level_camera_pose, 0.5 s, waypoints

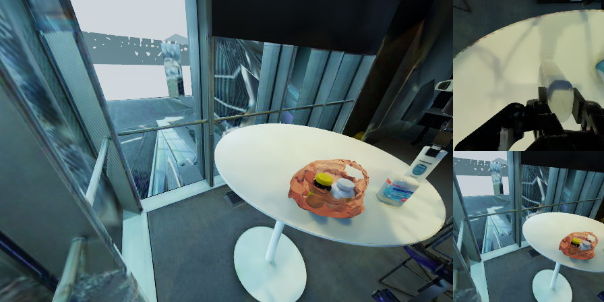R 658 223 416, 0 100 -1, -86 0 -52, 30. Camera 383, 1 49 87, 100 -2 0
R664556354500600499414500448030

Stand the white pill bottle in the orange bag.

R633535351500600499408500460000
